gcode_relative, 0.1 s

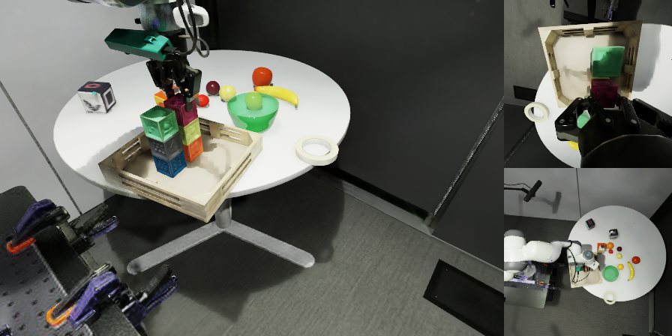R 539 93 156, 0 1 -100, -19 98 1, 48. Camera 190 -440 483, 57 50 -65, 65 -76 -1

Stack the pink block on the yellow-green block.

G91 G1 X0.6 Y0.8 Z-0.7 A0.3 B0.0 C0.0 S82.6
